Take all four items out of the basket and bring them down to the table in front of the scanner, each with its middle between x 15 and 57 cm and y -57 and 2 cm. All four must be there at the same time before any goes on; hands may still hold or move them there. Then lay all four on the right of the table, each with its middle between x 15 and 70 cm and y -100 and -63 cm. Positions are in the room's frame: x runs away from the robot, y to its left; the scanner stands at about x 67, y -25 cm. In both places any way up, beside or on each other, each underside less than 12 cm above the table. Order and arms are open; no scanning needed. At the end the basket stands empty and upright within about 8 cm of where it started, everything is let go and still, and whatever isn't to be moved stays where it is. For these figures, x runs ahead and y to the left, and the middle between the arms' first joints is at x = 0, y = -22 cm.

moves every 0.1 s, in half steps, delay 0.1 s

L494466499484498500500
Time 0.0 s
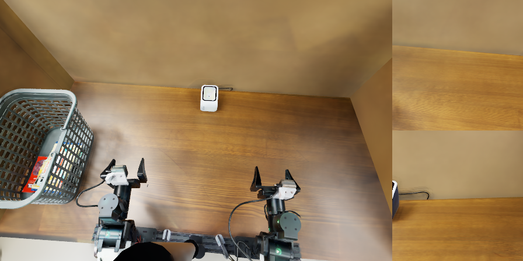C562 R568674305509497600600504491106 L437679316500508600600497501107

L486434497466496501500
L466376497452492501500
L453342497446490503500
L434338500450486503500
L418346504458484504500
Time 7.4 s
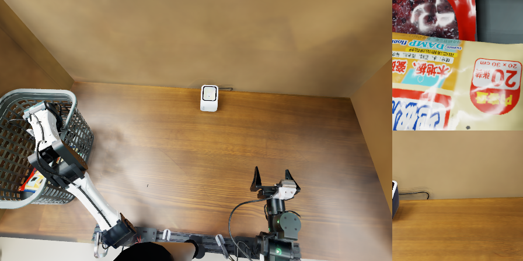C562 R568674305509497600600504491106 L351703330465588468517540590107

L502528476487500493500
L502526478489500493500
L502526480489500493500
L502524480489500493500
L502524482489500493500
L500524482489500493500
L500524482491500493500
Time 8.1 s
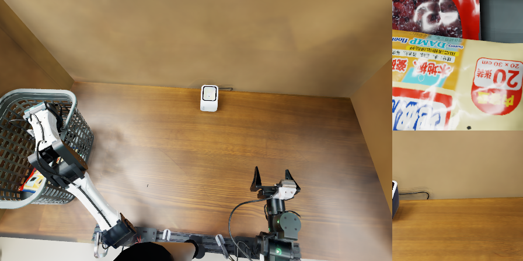C562 R568674305509497600600504491106 L351704329465587467517541589107

L500526484491498493500
L501526486493500493500
L501526486493500495500
L501524488493500495500
L501524488493500495500
L499522488493500495500
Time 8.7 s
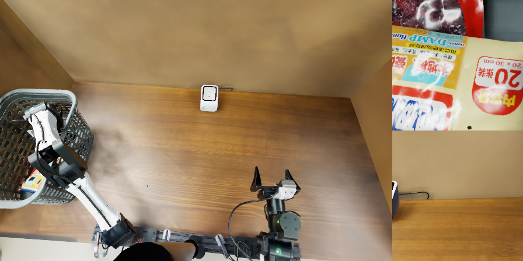C562 R568674305509497600600504491106 L351704329465587466518542589107

L499522488493500495500
L499522488493500495500
L499522488493500495500
L499522490493500495500
L499522488493500495500
L499522490495500494500
L499522490495500494500
L499522490493500495500
L499510494493500495500
L500500498495500494500
L497494514503504494500
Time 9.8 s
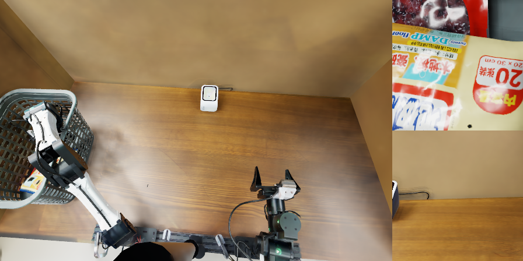C562 R568674305509497600600504491106 L351703328466587463518544588107

L497488530513508493500
L498484544523514490500
L500480558533518487500
L501480556531516489500
L505478552525512493500
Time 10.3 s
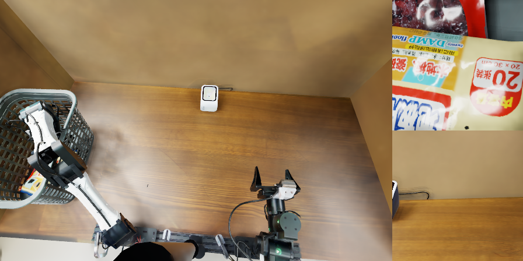C562 R568674305509497600600504491106 L351703329471590467526540588107

L503476546522508500500
L500476542520506502500
L500476540520504504500
L498476538520502504500
L499476532517502504500
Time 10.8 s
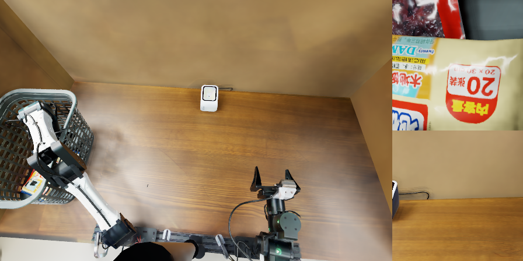C562 R568674305509497600600504491106 L351704331473592472529535589107

L500476522513502505500
L499482514506502503500
L501484508
L501484506
L504490500
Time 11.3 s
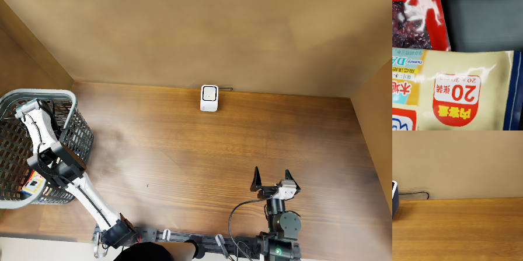C562 R568674305509497600600504491106 L350702334471593477529531591107

L504492500
L504492500
L502492498
L500492498
L500492498
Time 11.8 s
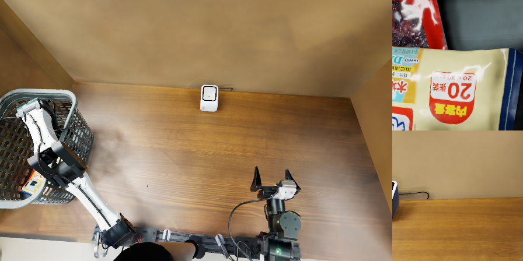C562 R568674305509497600600504491106 L351702334471593477529531590107

L500496498
hold
hold
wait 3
L498514496498506498500
L497528494496514496500
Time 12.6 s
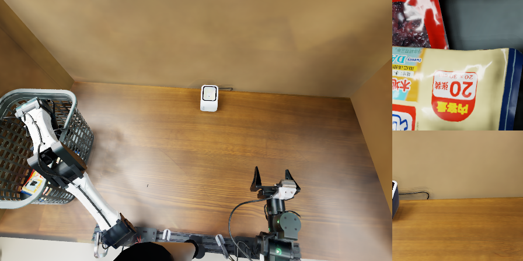C562 R568674305509497600600504491106 L351701334471593477530531590107

L495538490492518497500
L495540486486518497500
L492532479482512502500
L487524473478508506500
L485518469481504508500
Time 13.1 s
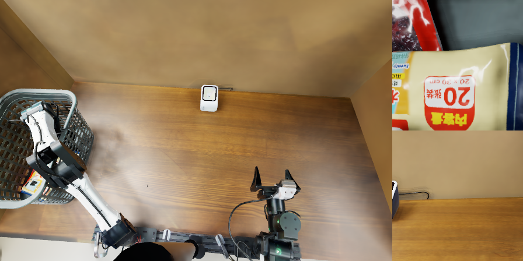C562 R568674305509497600600504491106 L351706332470592474538537585107

L485516467483502508500
L485516467484500506500
L483508466487500507500
L484504475491500507500
L486504481494500505500
